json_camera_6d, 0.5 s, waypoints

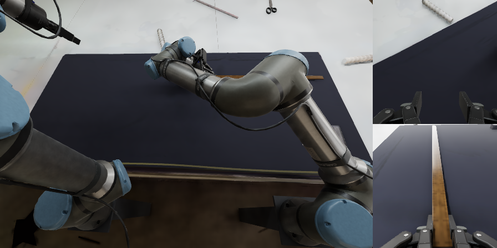R 161 -252 900, 84 28 46, -4 88 -46, 24. L -459 -344 657, 30 6 95, 83 47 -29, 59. Camera 726, -5 -47 -88
{"right": {"position": [0.161, -0.252, 0.900], "rotation": [0.538, -0.370, -0.757, -0.045, 0.884, -0.464], "gripper": 0.024}, "left": {"position": [-0.459, -0.344, 0.657], "rotation": [0.465, -0.881, -0.091, 0.832, 0.470, -0.294], "gripper": 0.059}}

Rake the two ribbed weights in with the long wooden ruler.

{"right": {"position": [0.158, -0.263, 0.880], "rotation": [0.583, -0.358, -0.730, -0.045, 0.883, -0.468], "gripper": 0.070}, "left": {"position": [-0.459, -0.344, 0.657], "rotation": [0.465, -0.880, -0.091, 0.832, 0.470, -0.294], "gripper": 0.070}}
